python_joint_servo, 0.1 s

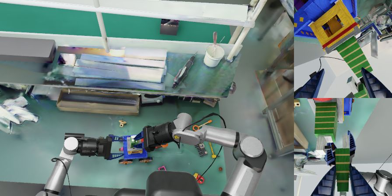R joints -92 -53 77 -109 65 -39 -123, 313 111 342, -9 70 -71, -99 -12 1, 23. L joints -3 54 -4 -95 122 74 35, 311 173 236, 13 -92 -37, 86 -8 51, 71. Camera 57 56 1356, 45 1 -89, 6 -100 2
right.servo_j([-1.601, -0.932, 1.341, -1.895, 1.142, -0.680, -2.148])
right.gripper.move(0.023)
left.servo_j([-0.053, 0.941, -0.075, -1.654, 2.131, 1.287, 0.608])
left.gripper.move(0.071)

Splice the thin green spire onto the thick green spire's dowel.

right.servo_j([-1.586, -0.910, 1.304, -1.821, 1.102, -0.728, -2.233])
right.gripper.move(0.009)
left.servo_j([-0.150, 0.926, -0.151, -1.536, 2.199, 1.305, 0.376])
